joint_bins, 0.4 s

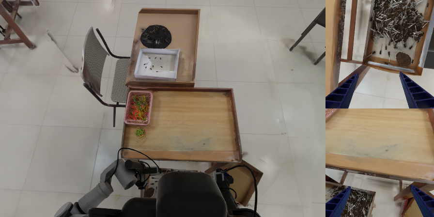R joints 49 -22 15 -143 -7 30 -88, 238 -212 104, 80 14 -58, 18 -98 0, 103. L joints -5 42 -32 -128 39 81 124, 222 128 29, 9 -33 -94, -99 -14 -5, 75. Camera 73 36 1221, 42 1 -91, 2 -100 0

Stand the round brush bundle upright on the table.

128 128 128 128 128 128 128 255 139 130 112 140 123 108 152 187
